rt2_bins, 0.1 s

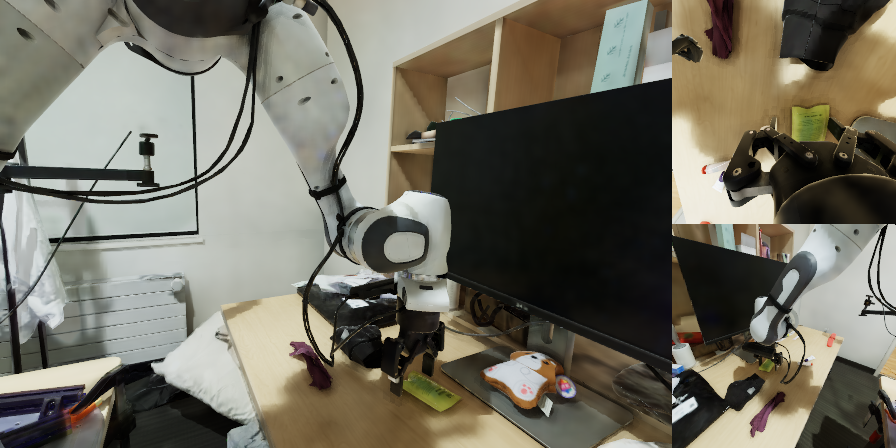R 616 -23 15, -2 0 -100, 97 23 -2, 87. Camera 241 -441 387, 45 88 -15, 89 -45 2

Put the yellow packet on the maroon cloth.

0 128 128 128 128 128 128 0
